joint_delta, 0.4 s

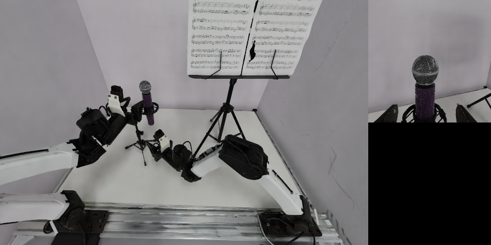R joints 66 140 81 67 16 -3, 299 162 152, 64 76 12, -76 64 -1, 43. L joints -38 62 34 40 -18 2, 325 209 352, 92 -34 18, -35 -94 1, 65. Camera -169 14 676, 76 -1 -66, 1 -100 2

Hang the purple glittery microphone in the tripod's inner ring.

R500500500500500500501 L499490491473493504501
